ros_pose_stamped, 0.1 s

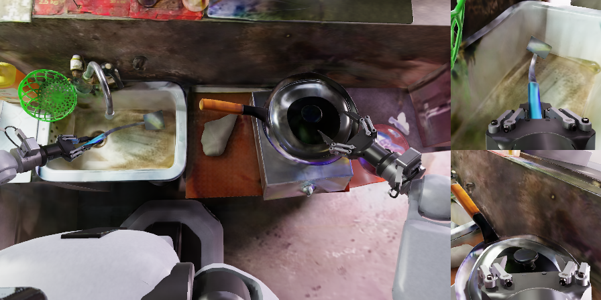R 372 -525 417, 73 47 -50, 63 -74 23, 81. L 388 212 131, 40 -60 -69, -85 -52 -5, 20. Camera 151 -194 1113, 20 -6 -98, -2 -100 6
right_pose: {position: {x: 0.3722, y: -0.5254, z: 0.4170}, orientation: {x: -0.791, y: -0.351, z: -0.496, w: 0.075}}
right_gripper: {position: 0.0813}
left_pose: {position: {x: 0.3878, y: 0.2119, z: 0.1313}, orientation: {x: 0.797, y: -0.459, z: 0.352, w: 0.174}}
left_gripper: {position: 0.0198}

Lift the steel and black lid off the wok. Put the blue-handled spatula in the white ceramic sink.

right_pose: {position: {x: 0.3529, y: -0.5393, z: 0.4359}, orientation: {x: -0.791, y: -0.350, z: -0.496, w: 0.074}}
right_gripper: {position: 0.0815}
left_pose: {position: {x: 0.3944, y: 0.2096, z: 0.1025}, orientation: {x: 0.800, y: -0.457, z: 0.349, w: 0.171}}
left_gripper: {position: 0.0000}
